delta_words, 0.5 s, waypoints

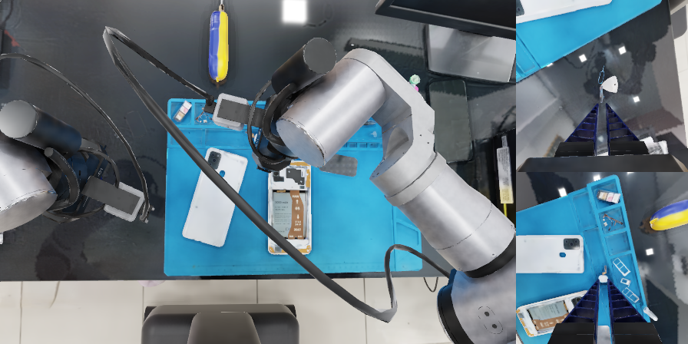R 80 670 128, -24 97 6, 25 0 97, 16. L -190 673 41, 11 99 -5, -40 0 -92, 15. Camera 693, 11 99 10, 99 -11 0

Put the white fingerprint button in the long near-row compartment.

R down 8 cw 1 close 4 L right 2 down 12 near 1 cw 1 open 1
